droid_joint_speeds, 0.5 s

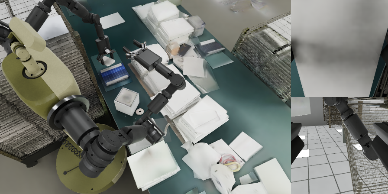R joints -54 92 93 -84 85 94 119, 460 2 508, 0 100 -5, -100 0 0, 62. L joints -29 89 101 -84 -28 -46 -62, 461 301 134, -9 -20 -98, -100 -1 9, 76. Camera -12 -624 1235, 36 38 -85, 73 -69 0

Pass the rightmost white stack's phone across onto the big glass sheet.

[0.00, 0.00, 0.00, 0.00, 0.00, 0.00, 0.00, 0.17, 0.46, -0.09, 0.02, 0.21, 0.72, 0.64, -0.17, 0.16]
